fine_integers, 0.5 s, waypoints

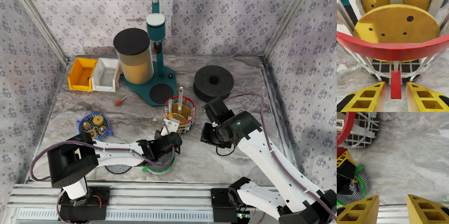R 187 -189 171, 22 13 -97, -21 -96 -18, 30. L 262 -48 64, 75 -29 -59, -37 -93 0, 22. Camera -84 -49 877, 48 2 -88, 1 -100 -2
18724,-18940,17108,-29458,3486,-3045,3046,26233,-4773,6410,26147,-4969,13294,2163

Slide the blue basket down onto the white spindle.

20009,-17786,16624,-29320,3068,-3843,4396,21582,-1283,8200,27071,-5727,11759,2210
